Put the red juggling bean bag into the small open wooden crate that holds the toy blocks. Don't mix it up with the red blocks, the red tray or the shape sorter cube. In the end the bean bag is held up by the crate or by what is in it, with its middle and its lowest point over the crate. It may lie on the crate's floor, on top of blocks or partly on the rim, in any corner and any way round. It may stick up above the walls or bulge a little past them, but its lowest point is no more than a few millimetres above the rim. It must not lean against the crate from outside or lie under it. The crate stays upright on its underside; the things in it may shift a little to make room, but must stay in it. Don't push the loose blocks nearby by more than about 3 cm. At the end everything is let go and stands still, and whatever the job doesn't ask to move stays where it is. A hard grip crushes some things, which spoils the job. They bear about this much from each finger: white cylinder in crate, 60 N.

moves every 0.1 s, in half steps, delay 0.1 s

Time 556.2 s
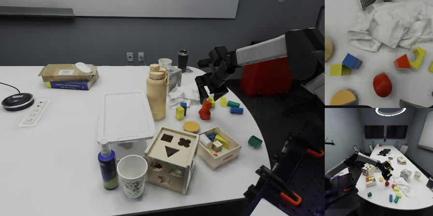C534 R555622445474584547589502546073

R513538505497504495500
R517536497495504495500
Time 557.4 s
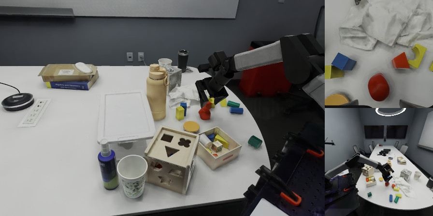C534 R557628446477585547590501543073

R501502496
R501502496
R501502496
R501502496
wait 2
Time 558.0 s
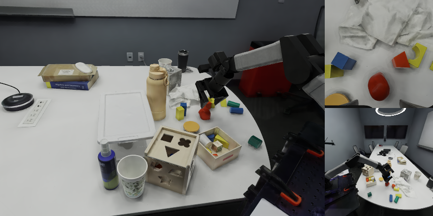C534 R557628446477585547590501543073

hold
hold
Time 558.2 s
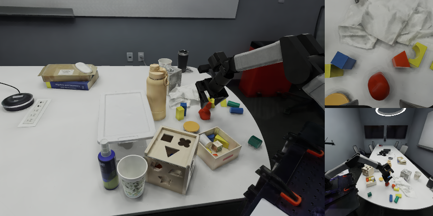C534 R557628446477585547590501543073

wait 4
R495528505
R492558513
R489590516
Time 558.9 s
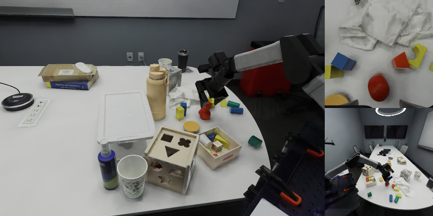C534 R556629447476585548590501543073

R489612516
R489590514
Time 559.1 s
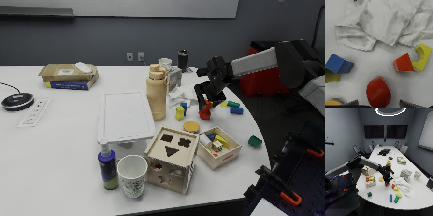C534 R556636448477585547590501543073

R489552516
R486510520
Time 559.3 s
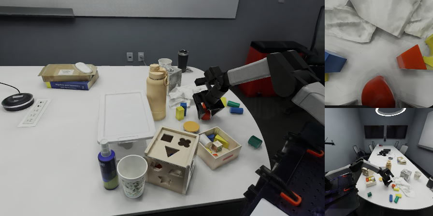C534 R556645447478587545590501543073

R500500500500500500500
R500500500
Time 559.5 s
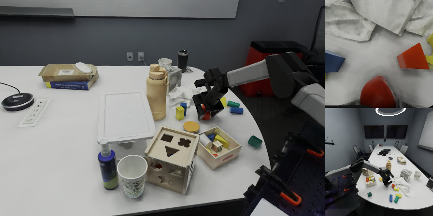C534 R556646447478587545590500543073

R501502496
hold
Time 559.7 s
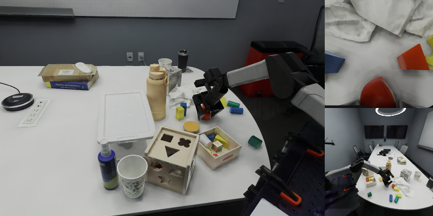C534 R556646447478587545590500543073

hold
R498492502502500500500
R495484505506498503500
R492482511
R487482516
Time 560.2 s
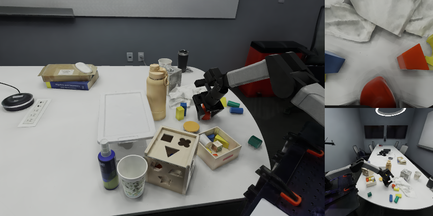C534 R556646447478586545590500543073

R487482516
R486482518
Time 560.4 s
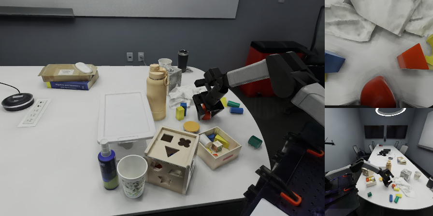C534 R556645447478586545590500543073

R490494510
R493498507
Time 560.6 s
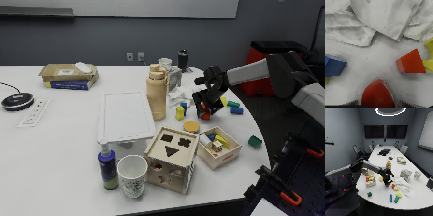C534 R556644448478586546590500543073

R493498507502498500460
R493498507502498500460
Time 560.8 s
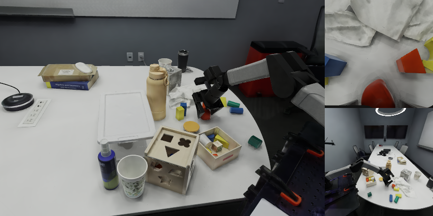C534 R556644449478586546590500543066

R493500505500498500460
R496504501500498500460
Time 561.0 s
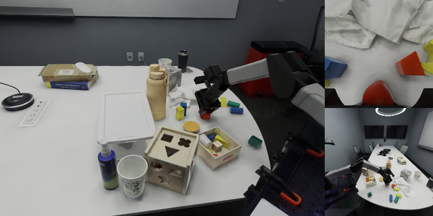C534 R555643449477585547590500543042

R496504499500500500460
R498502500500500500460
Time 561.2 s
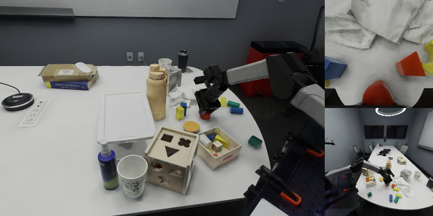C534 R555644449477586547590500543041

R498480500
R498458502
R497420483496498497490
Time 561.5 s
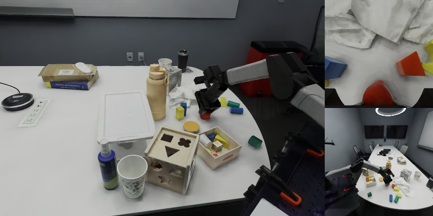C534 R555643449478586546590500543041

R496382469493496497490
R494360444493494495490
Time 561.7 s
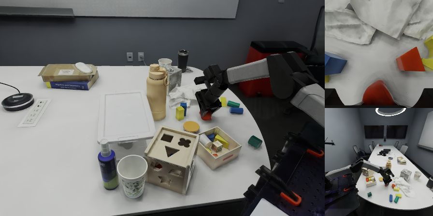C534 R557643446480589541590500543041

R486342434498492498490
R483350415498492498490
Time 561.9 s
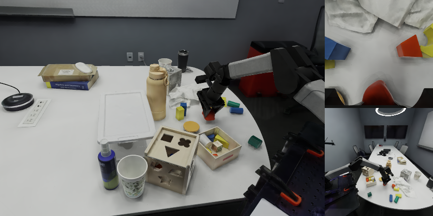C534 R558634438482592535590500545041

R490372400494492497490
R501406386491494494490
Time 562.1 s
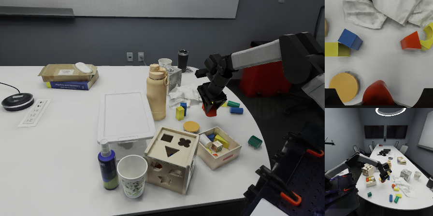C534 R557627433482593533588500547041

R509430376487496492490
R514446370487496492490
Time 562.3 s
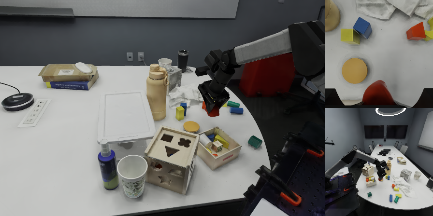C534 R557622423484595528587500549041

R512452372489496492490
R511460374491498494490
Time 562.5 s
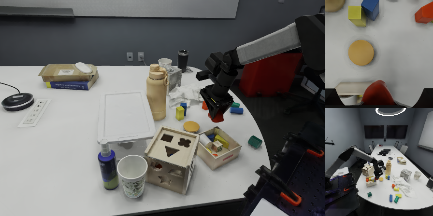C534 R558621412487597522586500551041

R511468376491498494490
R509484398494500497490
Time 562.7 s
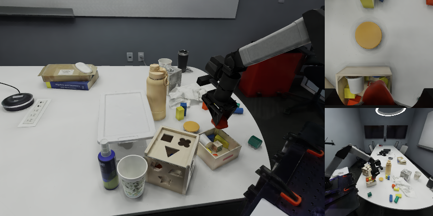C534 R559620401489598516585501553041

R507498422500502500490
R505502454
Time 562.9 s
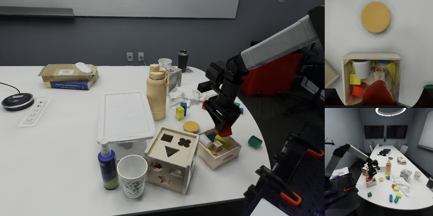C534 R560621392491599513584501554041

R505500472
R502486490507504503490
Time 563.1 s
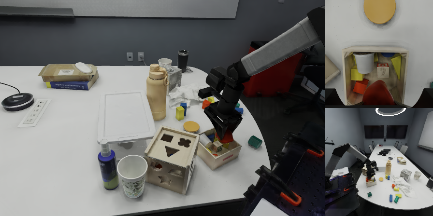C534 R561624388491599512584501554041

R498476498507502503490
R498472498506502501490
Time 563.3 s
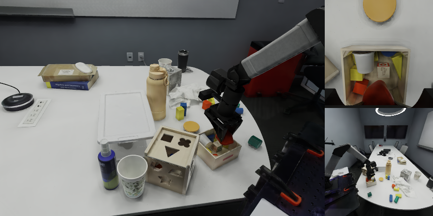C534 R561626387491599512585501553041

R498472498506502501490
R498472500507502503490
R498472500507500503490
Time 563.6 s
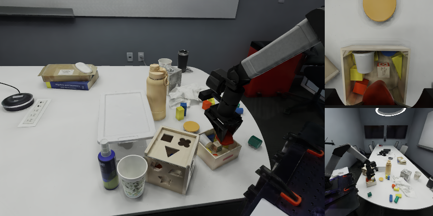C534 R561625387491599512585501553041

R500474500506500503490
R498482502
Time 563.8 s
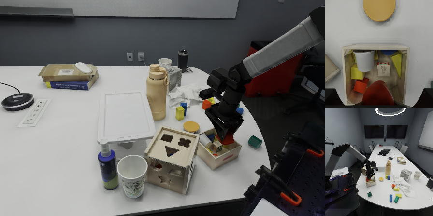C534 R561624387491599513585501553041

R500492500
R503500496
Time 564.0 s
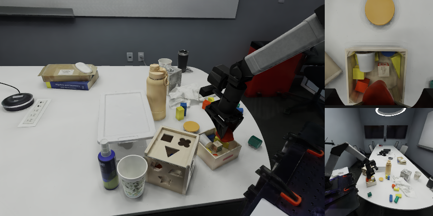C534 R560622387490598515585501553041

R503504496
hold
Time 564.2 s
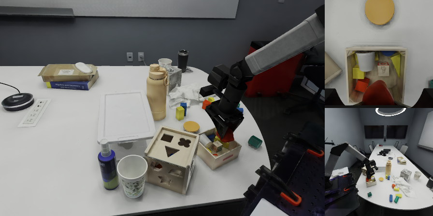C534 R561622387490598515585501553041

hold
hold
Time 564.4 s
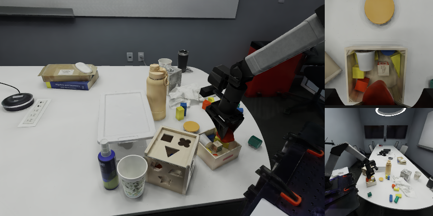C534 R561622387490598515585501553041

R500526502
R500550502
R502574498
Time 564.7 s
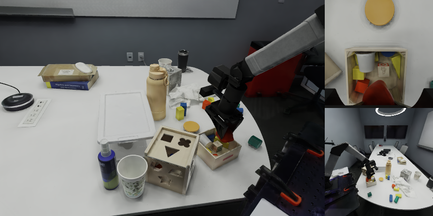C534 R560623388488598517585501553041

R510596490493500495490
R518596479490500490490
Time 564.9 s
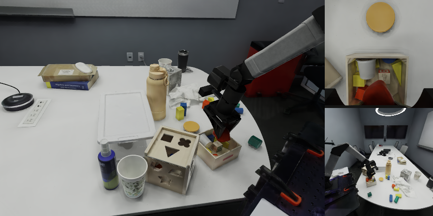C534 R558627390486597520585501553041

R521582477488500490490
R515554485491500492490
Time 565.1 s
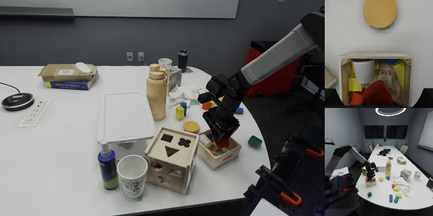C534 R559632389488598518585501553041

R510538492495500495490
R508532491495500495490
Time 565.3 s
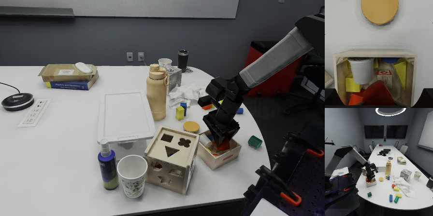C534 R560633388488598518585501553041

R510532490493500495490
R510532488493500495520
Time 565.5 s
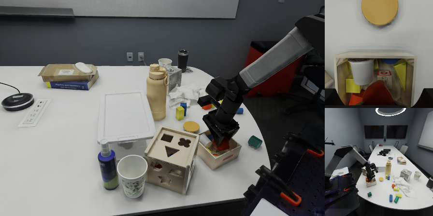C534 R560633389488598518585501553041

R510532488493500495520
R510528490495500495519
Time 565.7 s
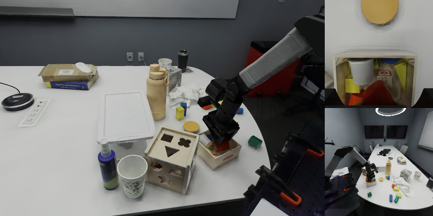C534 R560634388489598517585501553050

R505518495
R500504500
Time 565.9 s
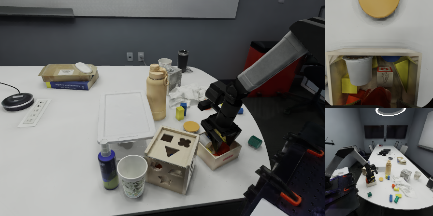C534 R561637387490598515585500553061

hold
hold
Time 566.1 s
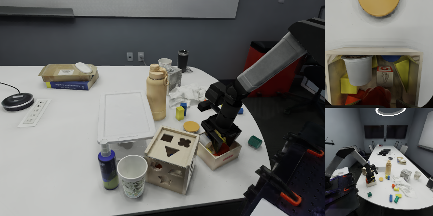C534 R561637387491598515585500553060

hold
R494478509
R489458514
R484420521
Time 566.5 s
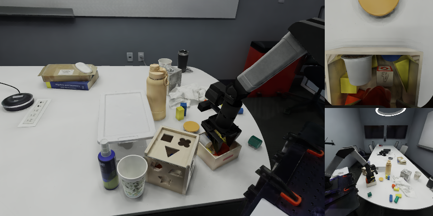C534 R562637386492599514585500553060

R476386530505500505500
R473352534509500508514
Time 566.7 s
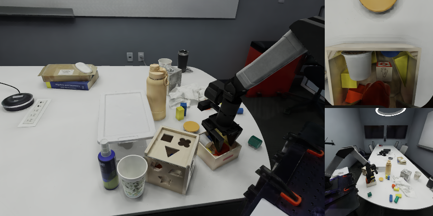C534 R562634385495599510585499553060

R468328539514500513514
R468366539517500515507
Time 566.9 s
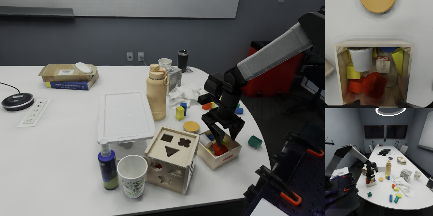C534 R562625386496600508585499553071

R476414530516500513500
R489456514507500507500
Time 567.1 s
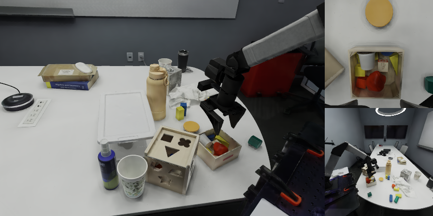C534 R559615389492599513585500553074

R497474506
R495474507
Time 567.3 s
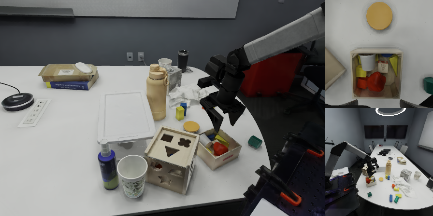C534 R559614389492599513585500553074

R495474507505500505500
R492474509505500505500
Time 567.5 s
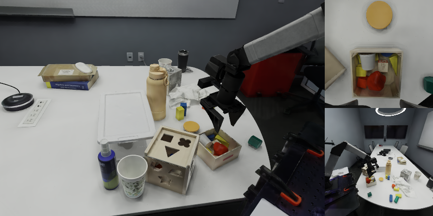C534 R559614389492599513585500553074

R494476509505500505500
R494478509
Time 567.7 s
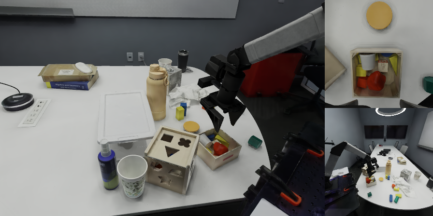C534 R559614390492599514585500553074

R495486505
R498494502
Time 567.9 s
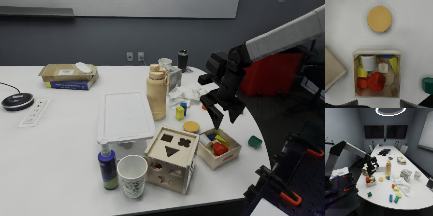C534 R558611391490598516585500553074

hold
R502504498
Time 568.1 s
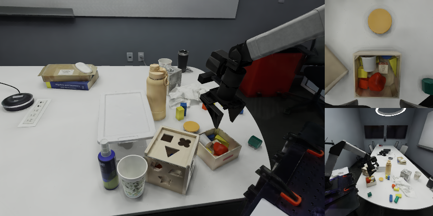C534 R558611391490598516585500553074

R500502498
hold
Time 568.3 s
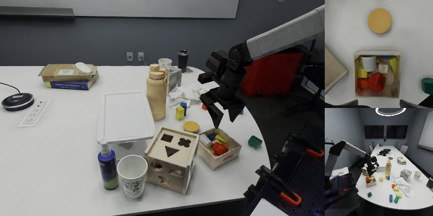C534 R558611391490598516585500553074

hold
hold
